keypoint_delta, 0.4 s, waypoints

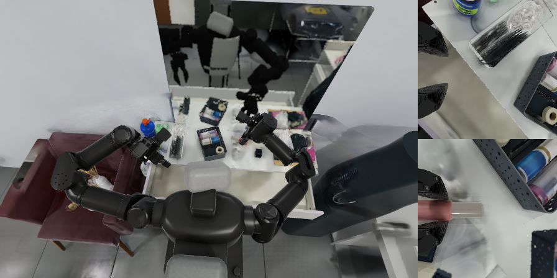R 209 1112 718, -31 94 14, 41 0 91, 33. L -218 1008 520, 24 94 24, 72 0 -70, 43. Camera 1129, 1 84 55, 100 -1 0

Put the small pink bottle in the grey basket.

R478422494505499509496499490 L500500500497500504503500497
